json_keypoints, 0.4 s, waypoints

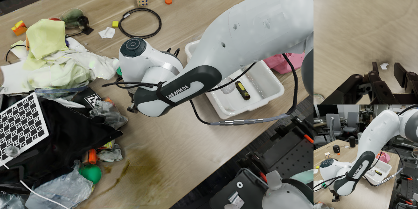R 601 345 22, 0 0 -100, -54 84 0, 30. Camera 245 499 794, 38 -25 -89, -55 -84 0
{"arm": {"points": [601.1, 345.2, 142.4, 614.2, 324.2, 22.4, 587.6, 366.2, 22.4]}}

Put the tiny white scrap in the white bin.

{"arm": {"points": [601.4, 346.1, 132.4, 614.6, 324.9, 12.4, 587.9, 367.1, 12.4]}}
